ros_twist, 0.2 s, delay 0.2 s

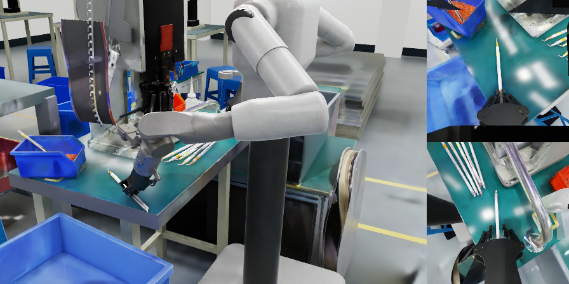R 209 -186 293, 22 49 -85, 91 -41 0, 28. L 219 430 271, 52 -29 -80, -49 -87 0, 6. Camera -394 1215 818, 40 -83 -38, -90 -44 1

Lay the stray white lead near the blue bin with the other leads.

right_twist: {linear: {x: 0.000, y: 0.000, z: 0.000}, angular: {x: 0.00, y: 0.00, z: 0.00}}
right_gripper: {position: 0.028}
left_twist: {linear: {x: -0.020, y: -0.011, z: 0.059}, angular: {x: 0.00, y: 0.00, z: 0.01}}
left_gripper: {position: 0.000}
